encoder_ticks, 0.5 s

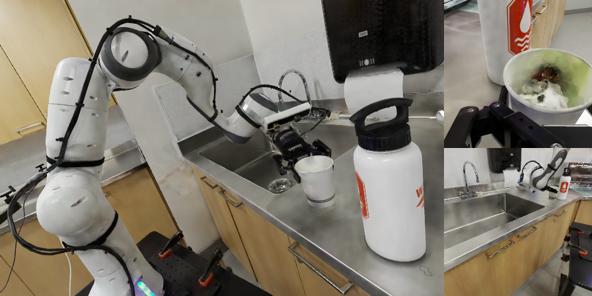R joints -15 30 -4 -110 -57 93 -39, 397 -378 102, -63 -70 -34, -74 67 0, 83. Camera -67 -581 400, 65 69 -31, 61 -72 -32
1872,2389,2003,800,1394,3105,1607,83

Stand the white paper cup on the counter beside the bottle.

1871,2429,2003,809,1395,3124,1634,82
